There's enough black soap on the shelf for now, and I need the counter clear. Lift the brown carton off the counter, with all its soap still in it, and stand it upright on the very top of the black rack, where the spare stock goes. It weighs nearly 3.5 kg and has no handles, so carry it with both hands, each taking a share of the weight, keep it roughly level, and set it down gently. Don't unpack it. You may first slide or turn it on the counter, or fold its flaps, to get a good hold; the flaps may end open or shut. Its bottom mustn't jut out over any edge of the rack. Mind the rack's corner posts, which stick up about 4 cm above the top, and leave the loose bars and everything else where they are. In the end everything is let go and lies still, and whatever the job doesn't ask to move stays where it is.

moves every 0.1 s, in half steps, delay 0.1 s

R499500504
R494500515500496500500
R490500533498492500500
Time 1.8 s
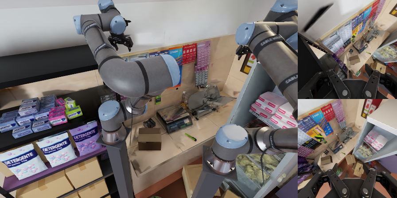C537 R632584446514587547596500471088 L458589498514589543596498472088

R480500558498486502500
R471500585496482501500
R461504610496476501500
R454510637496470501500
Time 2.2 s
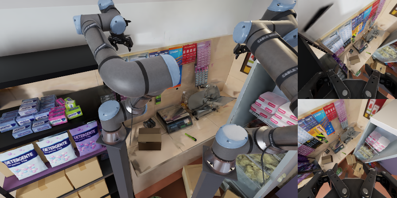C537 R630585453511588547597500476088 L458589498514589543596498472088

R442520662496464501500
R435532685496460503500
R426546706496454503500
R418564723496450503500
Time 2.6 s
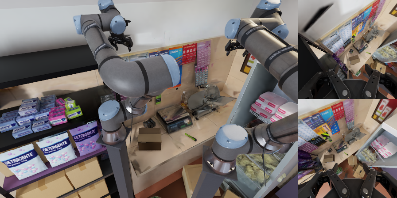C537 R623587473503589546600501491088 L458589498514589543596498472088

R410584738496446503500
R429570686497458504500
R424588694497456504500
R416612705499452504500
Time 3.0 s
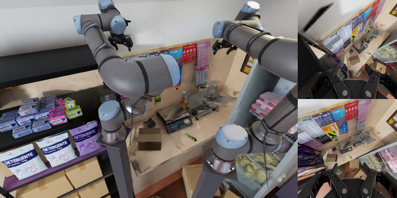C537 R615595496494590544600502509088 L458589498514589543596498472088

R405644728501446506500
R422622681501456504500
R415648688503452506500
R408678692503448506500
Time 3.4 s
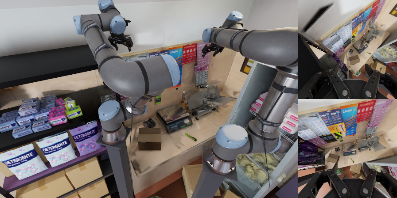C537 R604611523482589541595504531088 L458589498514589543596498472088

R425646652503458506500
R416682662505454507500
R408716663507448507500
R424680629505458507500
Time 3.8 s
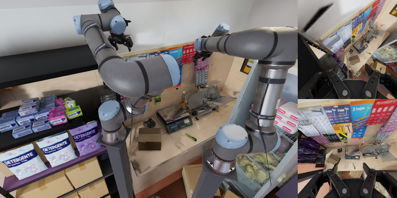C537 R594631543472588538587506549088 L458589498514589543596498472088

R414718632507452507500
R409752625509450509500
R425708597509460507500
R417746590511454510500
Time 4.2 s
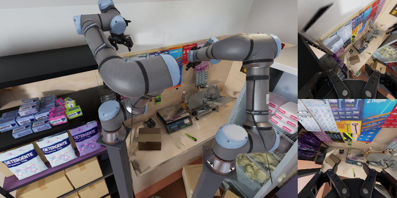C537 R584658559462586534575507565088 L458589498514589543596498472088

R440684561509466507500
R430726555511460510500
R421766546513454510500
R435722534511462508500
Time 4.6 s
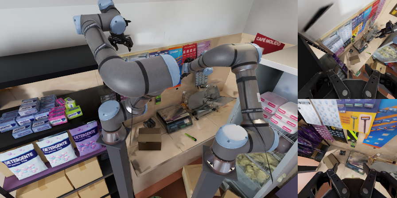C537 R576684567454583531564507577088 L458589498514589543596498472088

R429758519513458510500
R426784498517454512500
R441730492513464510500
R437756473517460512500
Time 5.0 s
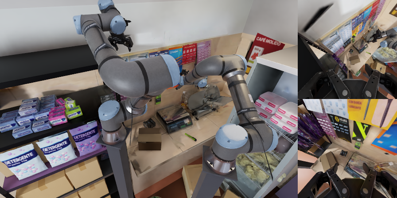C537 R567716569445579526548505587088 L458589498514589543596498472088

R438772451517458512500
R451718455515466510500
R448738435517464512500
R449748413519464513500
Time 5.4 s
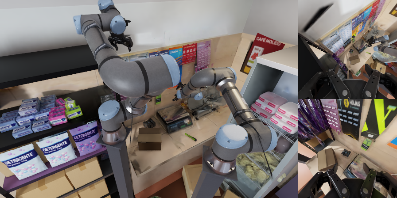C537 R561744565438575522534501594088 L458589498514589543596498472088

R459696426515472510500
R460710406515470512500
R462712390517468512500
R463722370518466515500
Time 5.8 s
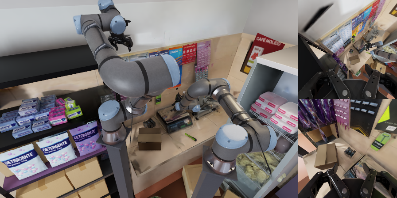C537 R556767556433571519523496597088 L458589498514589543596498472088

R470674393515474512500
R473666385515474512500
R475654382515476510500
R478650376515476510500
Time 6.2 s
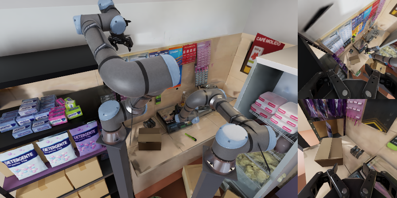C537 R552793541426566514511490599088 L458589498514589543596498472088

R480640376515478510500
R483622387513482510500
R486598405511484508500
R491570430507490507500
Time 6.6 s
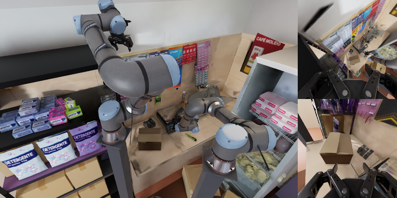C537 R550809527423562512503485599088 L458589498514589543596498472088

R494544455505492505500
R495524473
R498512486
R499506494
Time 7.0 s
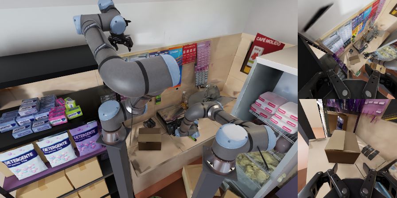C537 R549814521421561510500483599088 L458589498514589543596498472088

R499504496
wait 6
R490506503
R481514504500502498500
R473522505
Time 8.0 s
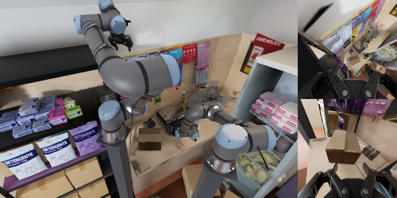C537 R549815521421560510499482598088 L458589498514589543596498472088

R469528506503502496500
R465530505
R471526506
R469526506503502496500
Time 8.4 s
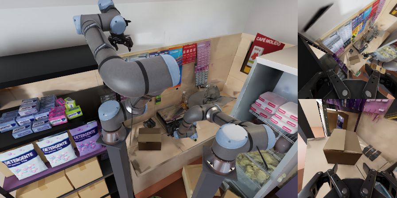C537 R545818521422561511500482598088 L458589498514589543596498472088

R469528508
R466528510503502496500
R464530511504502497500
R470526510
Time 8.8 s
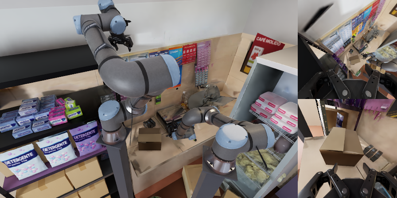C537 R541821522423562512500481598088 L458589498514589543596498472088

R466522510
R464518509
R467514508
R467502508
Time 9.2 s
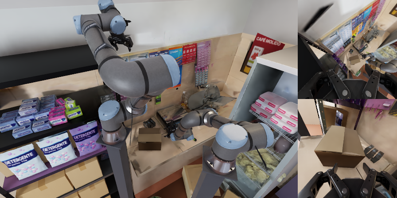C537 R537824523423562514500479598088 L458589498514589543596498472088

R469492506
R471484504
R473476503
R473470505
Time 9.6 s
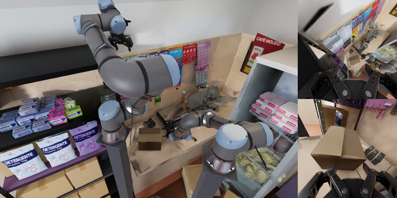C537 R533823524423562514500479598088 L458589498514589543596498472088

R473468505
R475468503
R475468503
R474466497
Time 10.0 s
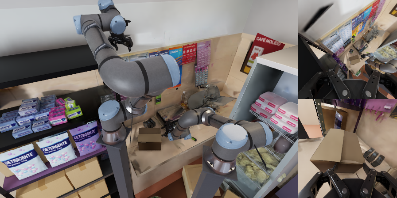C537 R530820524423563514501479598088 L458589498514589543596498472088

R473462492
R475466493
R484468486
R488468482
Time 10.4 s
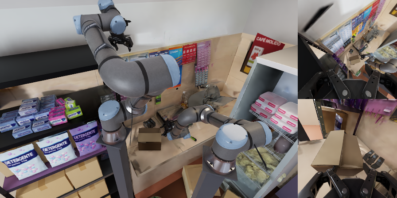C537 R528817523423562514500479598088 L458589498514589543596498472088

R491466477
R492472481
R493472477
R495474473
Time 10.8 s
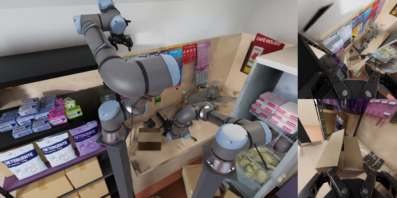C537 R526813520423562514500479598088 L458589498514589543596498472088

R496474467
R498476469
R499478466
R499482464
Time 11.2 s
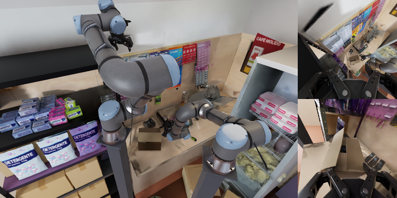C537 R526811516423562514500479598088 L458589498514589543596498472088

R499484460
R499486464
R499488462
R499492462
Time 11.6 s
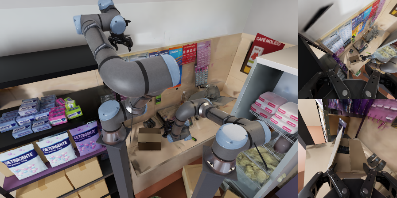C537 R526809511423562514500479598088 L458589498514589543596498472088

R499494462
R501496464
R500498470
R503498490
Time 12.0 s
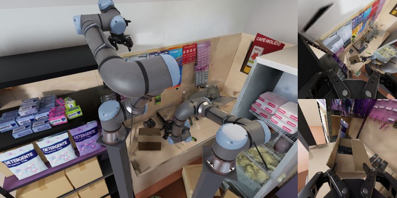C537 R526809507423562514500479598088 L458589498514589543596498472088

R505498511
R506498529
R507498535
R511500542
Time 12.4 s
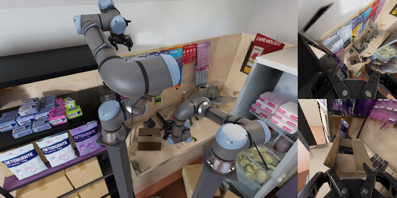C537 R526809506423562514500479598088 L458589498514589543596498472088

R513504542
R516508545
R518510545
R518510545
